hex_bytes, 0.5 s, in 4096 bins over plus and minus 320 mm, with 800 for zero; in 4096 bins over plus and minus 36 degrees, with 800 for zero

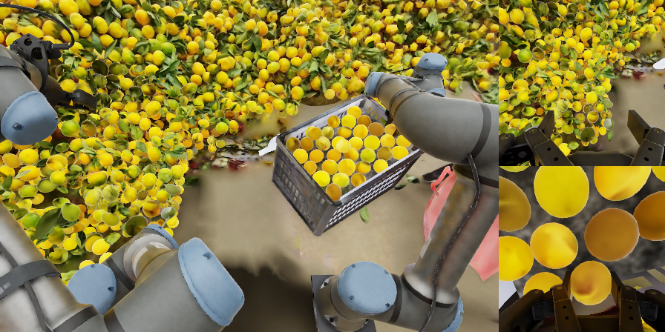R 575 855 774, 0 100 -1, -30 0 95, 48. L -415 523 523, 1 88 47, 100 -2 2, 87. Camera 1125, 2 82 57, 100 -2 0

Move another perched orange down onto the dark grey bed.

8837E961F7F47FE8013DA800800800800800800002
